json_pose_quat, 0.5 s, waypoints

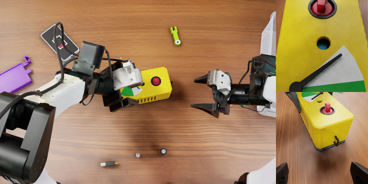R 286 -147 76, 18 89 -42, 98 -20 0, 71. L 311 37 47, 12 -70 -71, -98 -20 3, 80. Camera 19 35 906, 31 -2 -95, -1 -100 1
{"right": {"position": [0.286, -0.147, 0.076], "rotation": [0.341, -0.653, -0.534, -0.414], "gripper": 0.071}, "left": {"position": [0.311, 0.037, 0.047], "rotation": [0.253, 0.719, -0.581, 0.287], "gripper": 0.080}}

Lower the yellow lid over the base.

{"right": {"rotation": [0.342, -0.652, -0.534, -0.415]}, "left": {"position": [0.312, 0.040, 0.040], "rotation": [0.251, 0.721, -0.578, 0.287], "gripper": 0.039}}
